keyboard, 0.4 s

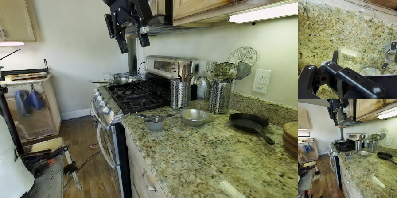R -35 7 385, 23 97 -1, -62 16 76, 88. Camera 374, -1 33 94, 100 4 0

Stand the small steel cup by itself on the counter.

> d4 f30 w28 q2 j3 x19
